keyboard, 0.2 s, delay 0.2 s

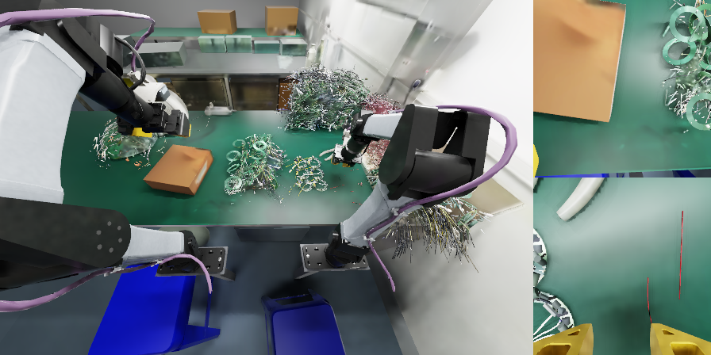R 325 481 447, 8 95 29, 96 1 -30, 27. L -275 255 348, 2 90 44, 100 -1 -1, 93. Camera 552, 1 80 61, 100 -1 0

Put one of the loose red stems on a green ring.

R> d18 f9 i3 e3 l1 x1
